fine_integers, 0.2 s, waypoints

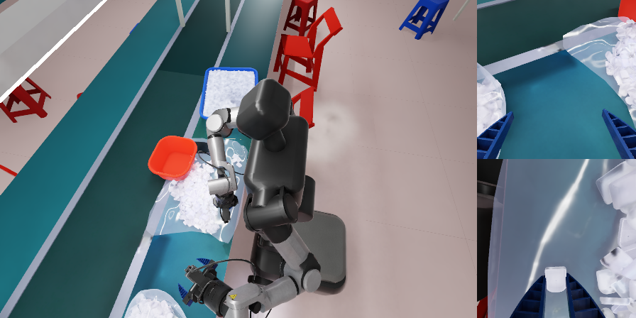R 192 52 3, 0 0 -100, 96 27 0, 21. L 241 409 187, 75 -32 -57, -39 -92 1, 102. Camera 31 498 1203, 11 -53 -84, -98 -20 0
19175,5207,305,18985,24997,-66,2054,24083,40852,18740,25790,-5162,13392,10220

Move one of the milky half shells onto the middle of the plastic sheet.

19187,5198,406,18985,24996,-58,3406,24083,40852,18740,25790,-5162,13392,6252
